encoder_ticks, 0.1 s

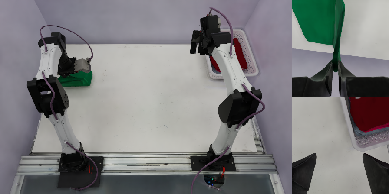R joints 9 108 113 -54 21 14, 470 -279 253, 65 -25 -72, -25 -96 11, 89. L joints 10 121 114 -77 0 94, 421 418 138, 10 2 -99, -99 -11 -10, 9. Camera -164 9 960, 48 0 -88, -1 -100 0
2155,3275,3332,1428,2287,2205,89,2163,3424,3342,1176,2050,3120,9

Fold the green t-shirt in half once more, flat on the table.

2155,3275,3332,1428,2287,2205,89,2163,3441,3357,1163,2049,3122,0
